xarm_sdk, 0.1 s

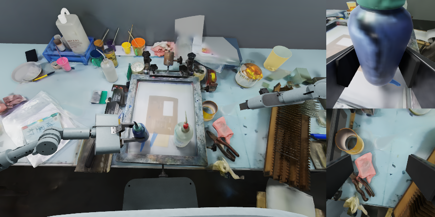R 512 -425 224, 37 3 -93, 10 -99 0, 87. L 406 79 201, 15 -89 -42, -99 -17 0, 53. Base. Head -2 61. Camera 171 -4 827, 49 -3 -87, -3 -100 1
right.set_servo_cartesian([511.9, -425.1, 224.0, 179.8, -22.1, 5.9])
right.set_gripper_position(842)
left.set_servo_cartesian([405.9, 79.2, 201.5, 179.4, -65.1, -79.7])
left.set_gripper_position(512)
base.move(0.0, 0.0, 0.0)
head.move(-1.9, 61.0)

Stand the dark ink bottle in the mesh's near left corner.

right.set_servo_cartesian([511.7, -425.3, 223.9, 179.7, -22.1, 5.9])
right.set_gripper_position(850)
left.set_servo_cartesian([408.9, 81.0, 190.8, 179.8, -64.9, -79.9])
left.set_gripper_position(456)
head.move(-1.9, 60.9)
